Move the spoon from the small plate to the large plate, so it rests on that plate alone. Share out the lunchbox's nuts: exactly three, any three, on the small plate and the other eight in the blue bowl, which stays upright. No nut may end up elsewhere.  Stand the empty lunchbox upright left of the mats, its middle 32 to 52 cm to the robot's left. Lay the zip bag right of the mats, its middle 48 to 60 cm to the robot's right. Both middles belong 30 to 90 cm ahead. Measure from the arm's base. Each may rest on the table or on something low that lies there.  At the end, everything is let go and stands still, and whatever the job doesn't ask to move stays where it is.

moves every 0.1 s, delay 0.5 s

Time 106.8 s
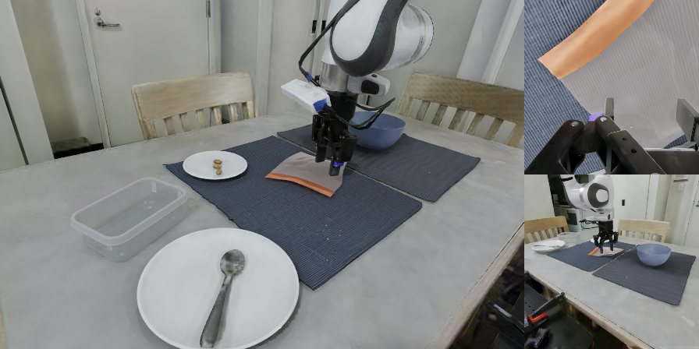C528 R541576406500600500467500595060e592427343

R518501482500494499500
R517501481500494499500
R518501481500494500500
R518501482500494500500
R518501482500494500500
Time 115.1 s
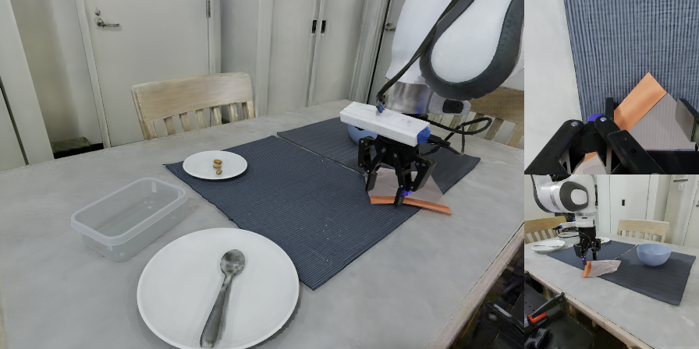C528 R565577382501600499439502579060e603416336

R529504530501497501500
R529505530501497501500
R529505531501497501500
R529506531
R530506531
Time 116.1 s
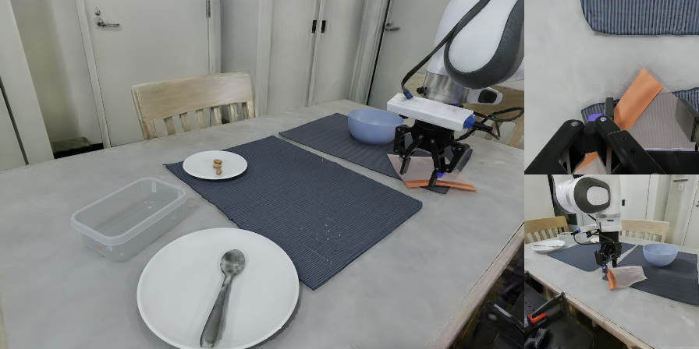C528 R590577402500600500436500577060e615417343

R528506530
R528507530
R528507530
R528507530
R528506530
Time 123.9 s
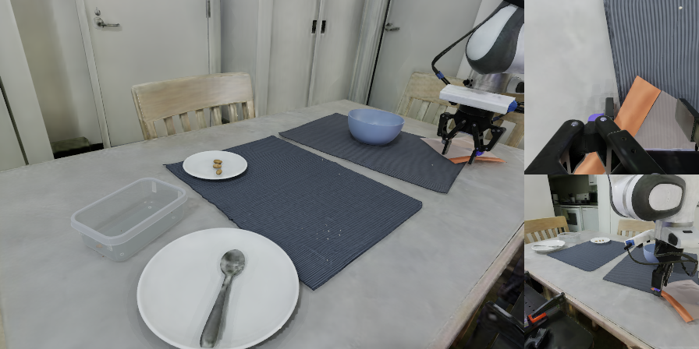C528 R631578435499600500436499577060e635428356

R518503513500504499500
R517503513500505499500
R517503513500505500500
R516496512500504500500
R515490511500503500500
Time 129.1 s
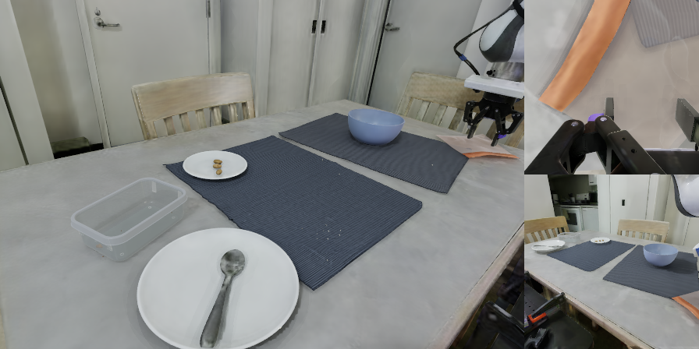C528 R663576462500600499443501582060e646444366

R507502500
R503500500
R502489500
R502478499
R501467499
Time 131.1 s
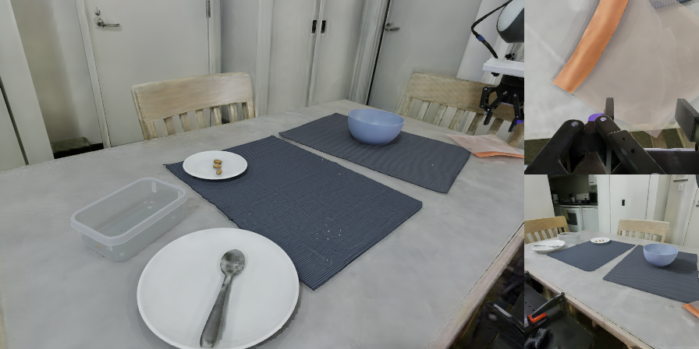C528 R672565464499600499444500583060e649440363

R501502503
R501502503
R501502502
R501501502
R501502502
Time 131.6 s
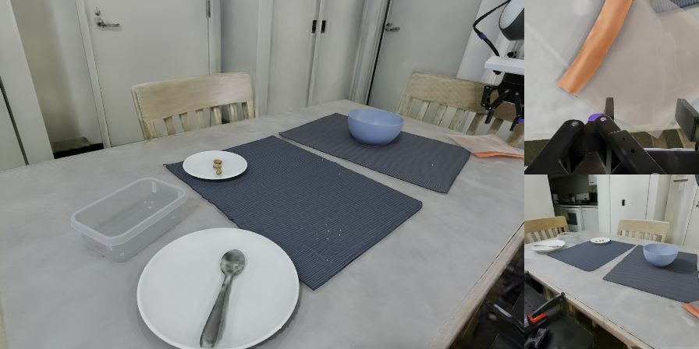C528 R671564463499600499443500583060e649439362

R501502501
R494502500e497500501
R474504496e488495500
R446506489500499499500e476487498
R415507477499498499500e462478493
R390506461e451467486
R378503442499499498500e444459476
R379500423e442454467
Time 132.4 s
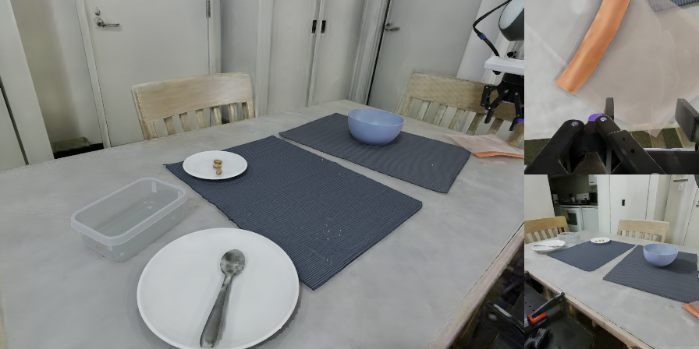C528 R671565463499600500443499582060e648439362

R422495436e459462470
R434493427500502498500e463461464
R443492421e467462460
R442494411501502499500e468463456
R444494410e470465455
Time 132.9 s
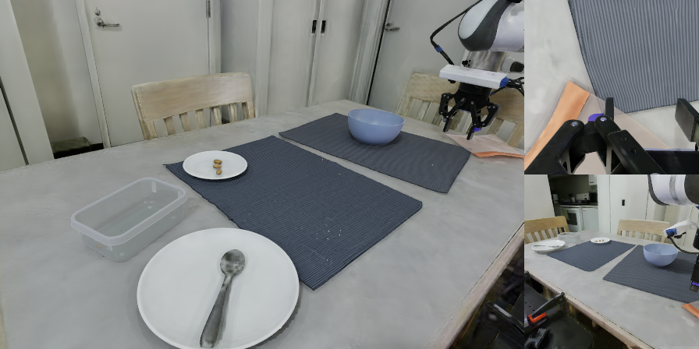C528 R635571455498600500439499579060e636434361

R457492421e476470458
R476490443501503500500e485477466
R493488469501504500500e493484476
R503489488501504500500
R506490499501505500500
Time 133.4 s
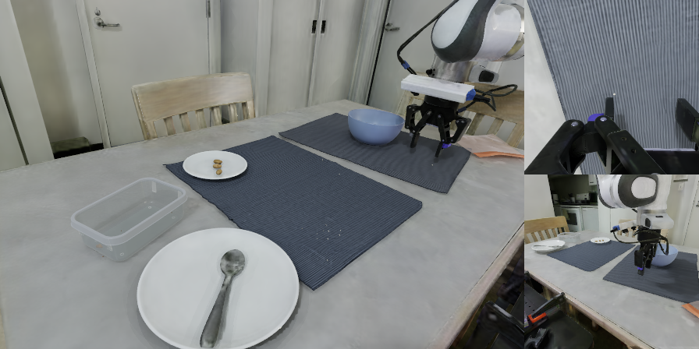C528 R604573428500600499436500577060e621423351

R504492502501504500500
R502493502501504500500
R501494501500503500500
R500494501
R499495500
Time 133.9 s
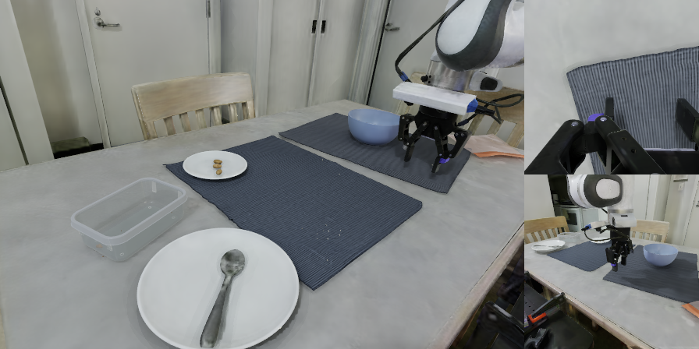C528 R594573410500600499436500577060e616417343

R499497499
R500499498
R501500498
R502501498
hold
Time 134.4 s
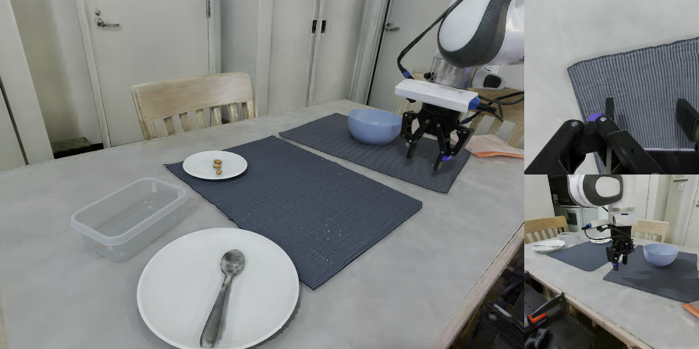C528 R595571411499600500438499578060e616416342

hold
hold
hold
hold
hold
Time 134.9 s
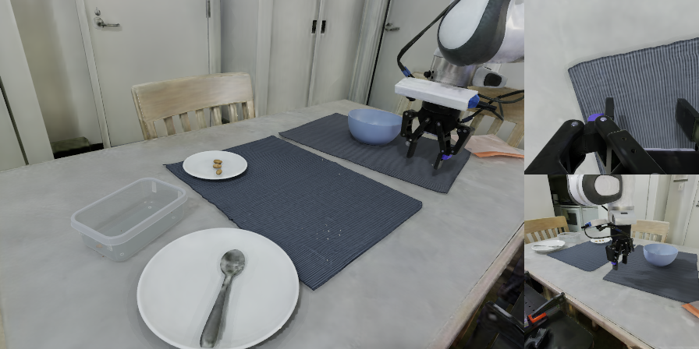C528 R595571410500600500438500579060e616416341

R499507501
R499515501
R499520501
R499524502
R499523504
R498520507
R497517508
R497516509
R497515509
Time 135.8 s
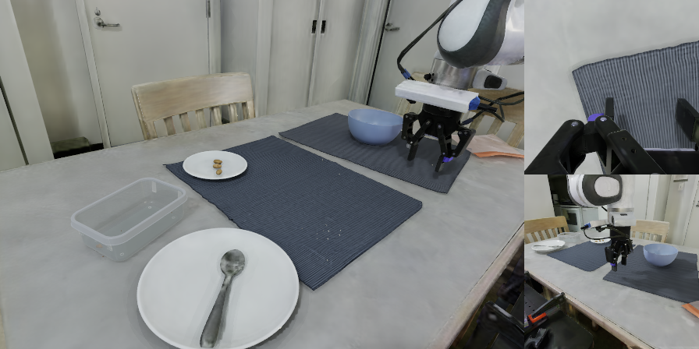C528 R595572409500600498438501579060e615416342

R498515509
R497514508
R497513508
R496511506503501500500
R495509505503501500500
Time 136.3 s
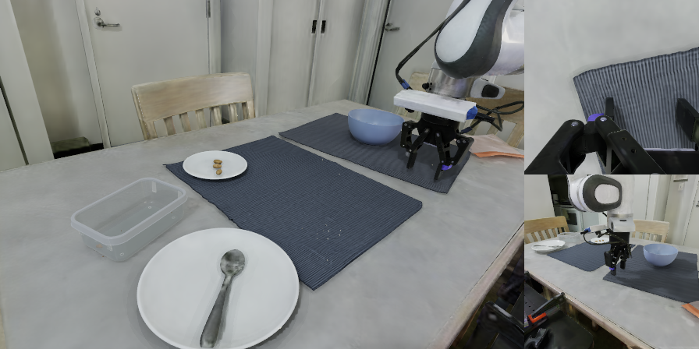C528 R595576408500600497438502579060e615419345

R492508502503502500500
R490508499503503500500
R490507497502503501500
R490507495502504501500
R491507494502504501500
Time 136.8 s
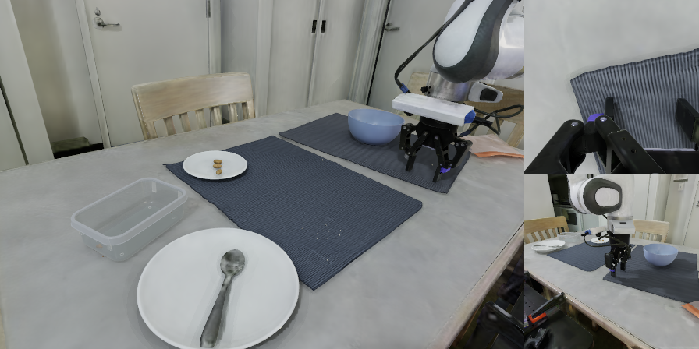C528 R595578408500600497439502579060e614420346

R490507492503504501500
R489506491503504501500
R489506491502504500500
R493505493502503500500
R494504495502503500500
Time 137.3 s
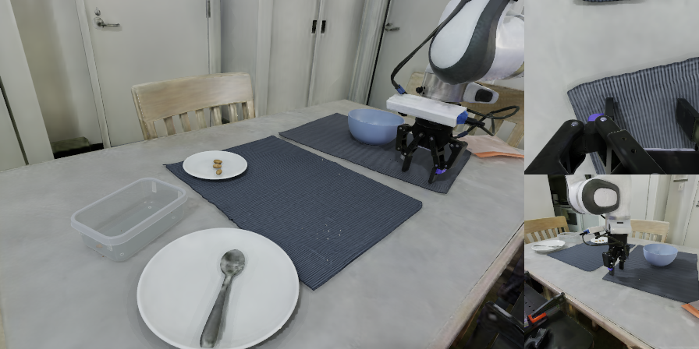C528 R592578407500600498442502581060e612420345

R494503495502503501500
R495503495502503501500
R494503494503503501500
R493503492503503501500
R494503493502502501500
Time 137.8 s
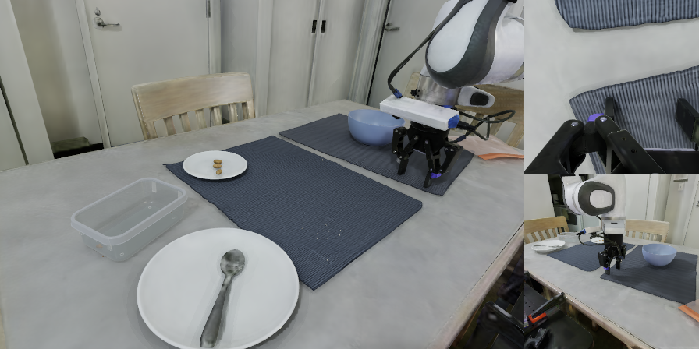C528 R589579404501600498445502584060e610420345

R496502495
R498502497
R499502497
R499502497
R499502497
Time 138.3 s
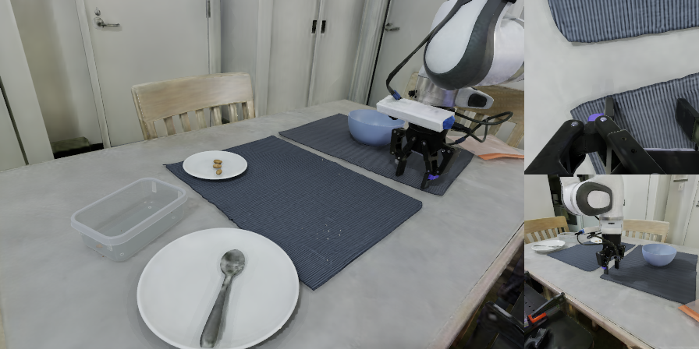C528 R587579402500600498448502585060e609419344

R499502497
R499502498
R499502498
hold
hold
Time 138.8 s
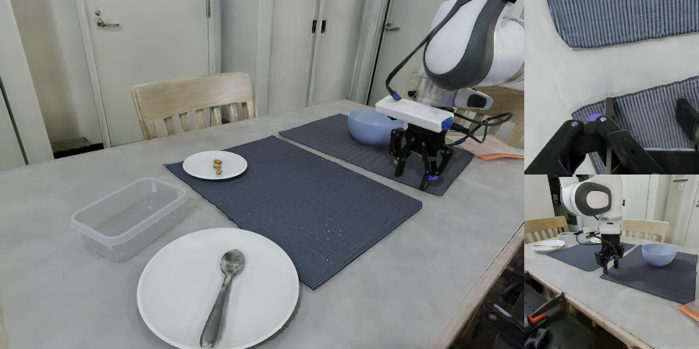C528 R587579402500600498448501586060e609419344

hold
hold
hold
R500495500500498500500
R500490500500497500500
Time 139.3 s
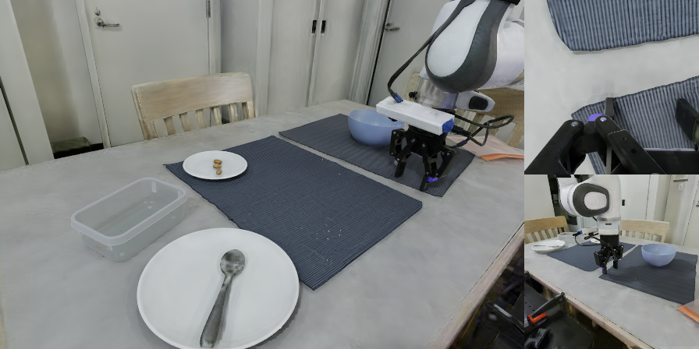C528 R586579401500600500449500586060e609419344

R497487507500495500500
R494486515500492500500
R491488525500489499500
R488490534499488499500
R487493538499488499500
R487497540499488499500
R492505532499490499500
R496511525498492499500
R500514517498494498500
R502514513498495499500
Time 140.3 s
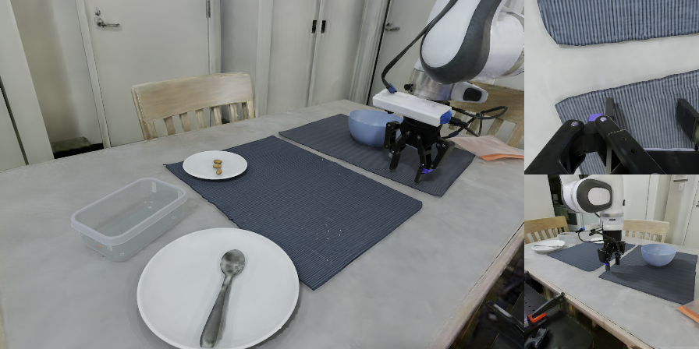C528 R583576406499600501443499582060e609419343

R503513511499496499500
R503511511499496499500
R502510511499496499500
R502509512500496499500
R502508512500496500500
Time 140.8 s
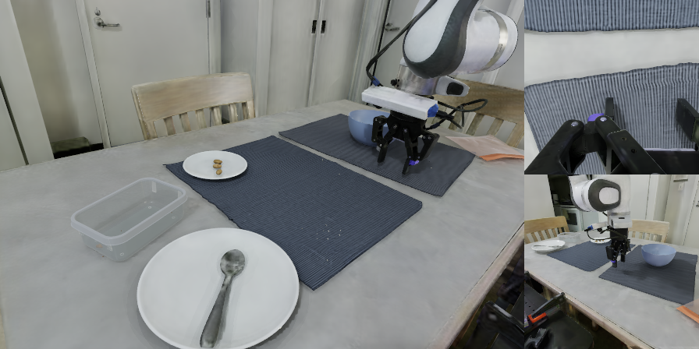C528 R580577413499600501438499578060e608421346

R502508511500496500500
R501508510500497500500
R500507509
R498507508500498500500
R497507506
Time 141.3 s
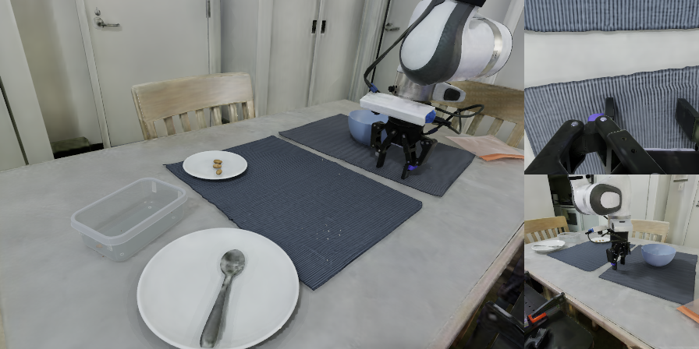C528 R580579413500600500437500578060e607423348

R495507504500500500500
R493507502
R492507501
R492507500500501500500
R491506498
R491506497500502499500
R491506496
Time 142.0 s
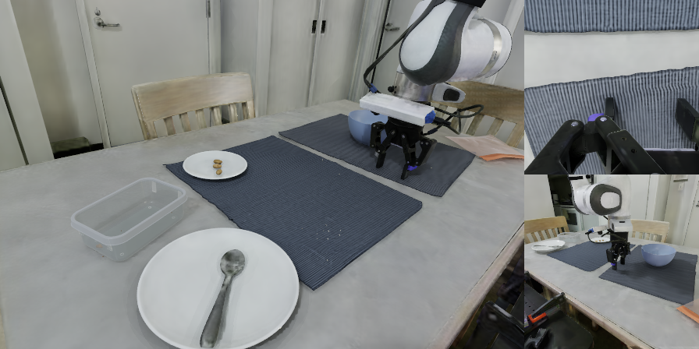C528 R580579413500600500437500578060e607423348

R492506495500502499500
R495506497
R499506498
R501506499
R502506500
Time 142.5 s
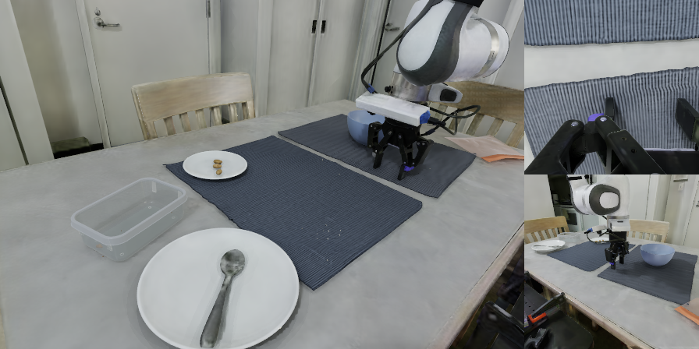C528 R578579412499600500439500579060e606423348

R502506500
R502506500
R502506500
R502506501
R502505501
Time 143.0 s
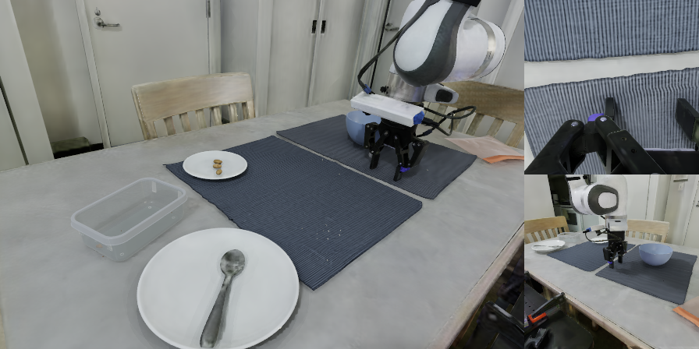C528 R575580411499600500441500581060e605423347

R502505501
R502505501
R502505501
R502505501
R502505501
R502505501
R503505499
R503505497
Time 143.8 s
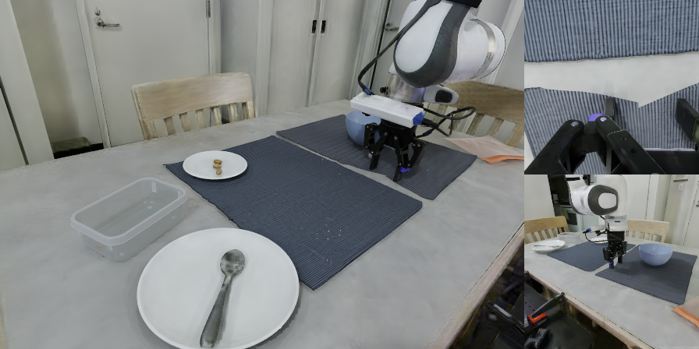C528 R575580411500600500441500581060e605424347

R503504495
R503504493
R504504491
R504504490
R504503490
R504503490
R504500489
R504498490
R504493490
R504488490
R504476491
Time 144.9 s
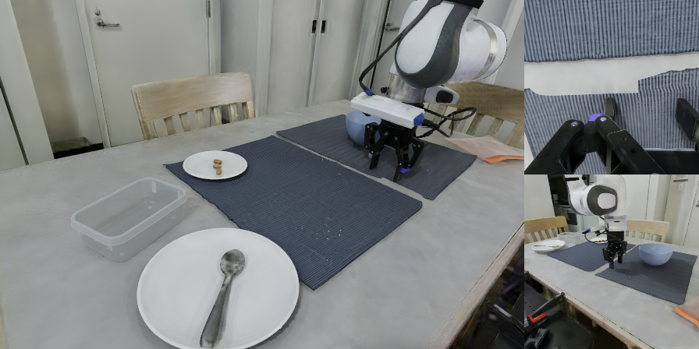C528 R575580411500600501440499580060e605423347

R504464493
R503445495499500500528
R502429498500500500528
R502418498500500500525
R503413496500500500517
R504420495500499500508
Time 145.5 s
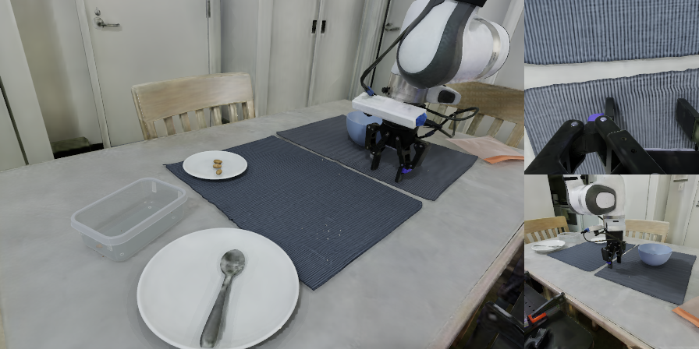C528 R576579409500600500440500580060e606421344

R504429494
R504451493
R504469493
R503481494
R503487496
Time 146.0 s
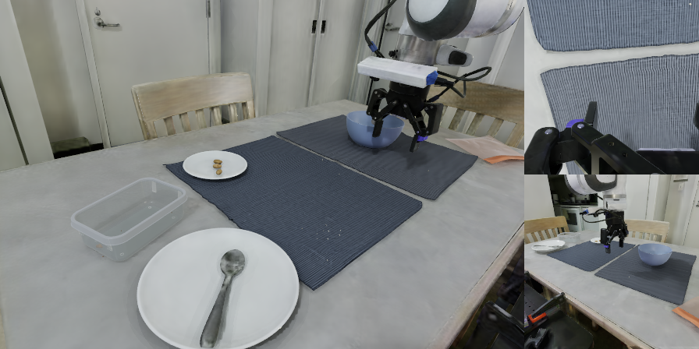C528 R575560410500600500440500580088e610413335

R502488497
R502487498
R501487499
R501489500
R501492500
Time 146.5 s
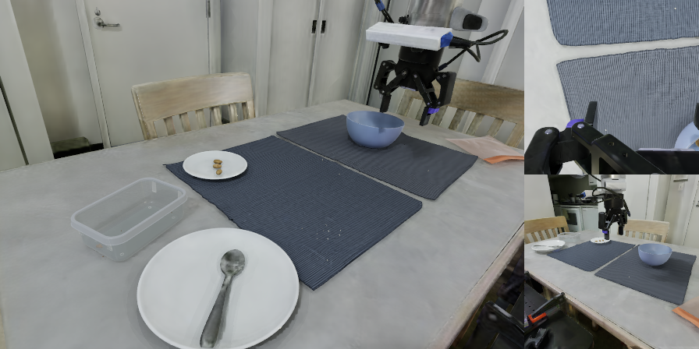C528 R576548409500600500441500580088e615408325

R501497500
hold
R501503500
R501503500
R500503501
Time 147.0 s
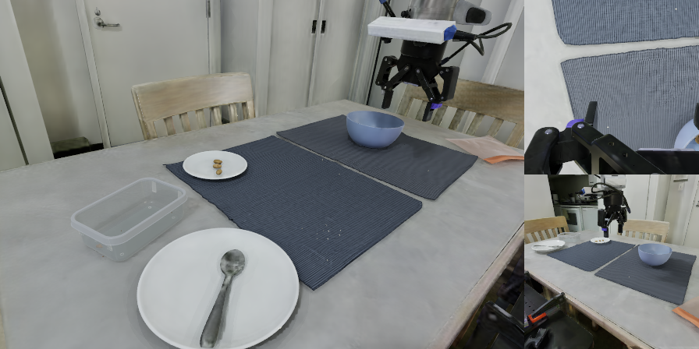C528 R576545408500600500440500580088e616407324

R500502502
R500502502
R499502502
R499502502
R499502501
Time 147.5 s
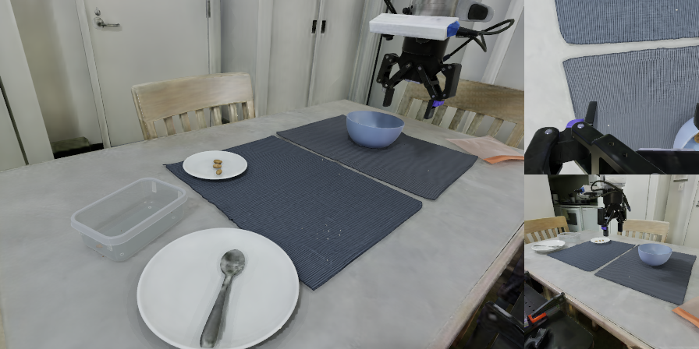C528 R576544408500600500440500580088e616407323

R499502502
R499501502
R499501502
R498500502
R498500502
R498500502
R499500502
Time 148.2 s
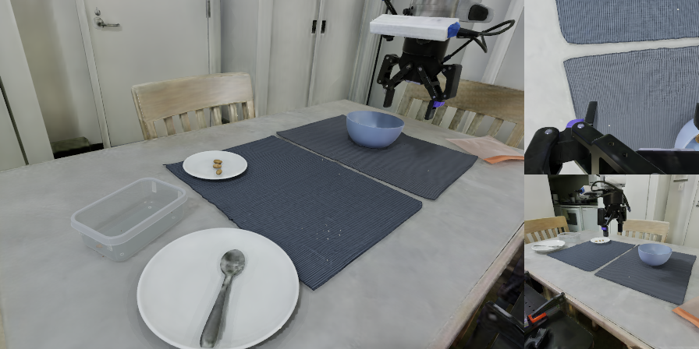C528 R577544408500600500440501580088e616407323

R499500502
hold
hold
hold
hold
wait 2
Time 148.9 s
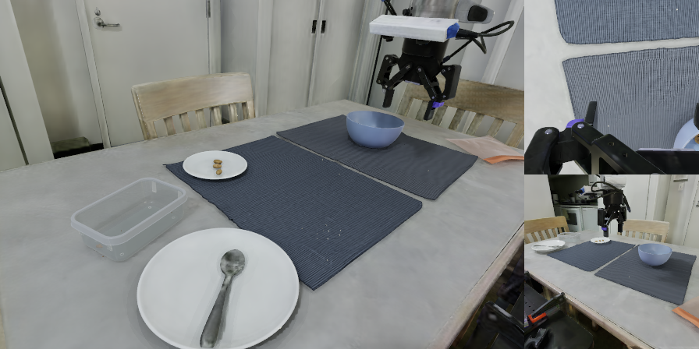C528 R576545408500600500440500580088e616407323

hold
hold
hold
hold
hold
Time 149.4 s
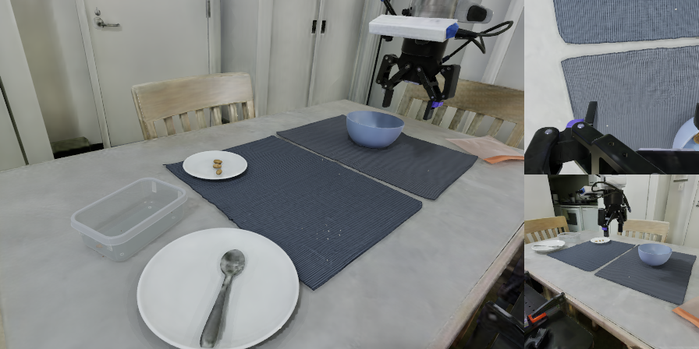C528 R576545408500600500440500580088e616407323

hold
hold
hold
hold
hold
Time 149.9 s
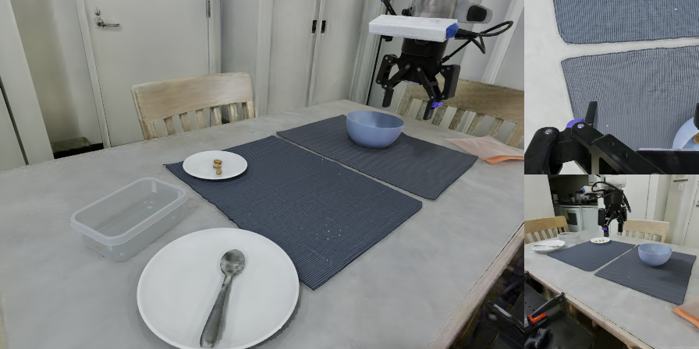C528 R576545408500600500440500580088e616407323

done
